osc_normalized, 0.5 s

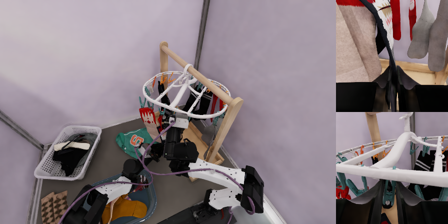R 330 -232 446, 82 -46 34, -44 -89 -14, 16. L 317 -177 236, 29 -89 35, -95 -30 3, 7. Camera -59 -41 916, 63 -26 -73, -38 -92 0

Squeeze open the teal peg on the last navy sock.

[-0.014, -0.026, -0.018, 0.002, 0.002, 0.031, 0.66, 0.157, 0.354, 0.069, 0.083, 0.043, 0.208, 1.00]
